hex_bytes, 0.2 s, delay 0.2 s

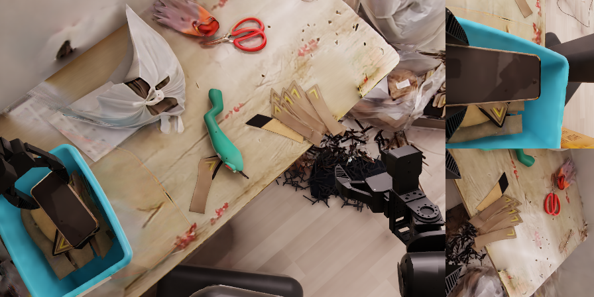R 286 851 173, -23 71 67, 95 1 31, 94. L -369 882 102, 40 82 -40, -75 4 -66, 75. Camera 1074, 0 97 22, 100 0 0

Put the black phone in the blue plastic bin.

8008008008008008000007658649238028037D565A
